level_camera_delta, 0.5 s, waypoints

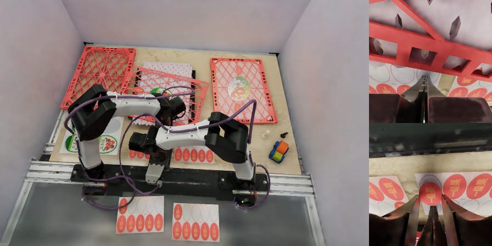R -70 841 283, 4 100 0, -99 4 12, 32. L -67 853 350, 1 100 1, 100 -1 2, 0. Camera 867, 2 89 46, 100 -2 0

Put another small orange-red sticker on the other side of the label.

R500469500500499501490 L501512498498499502500
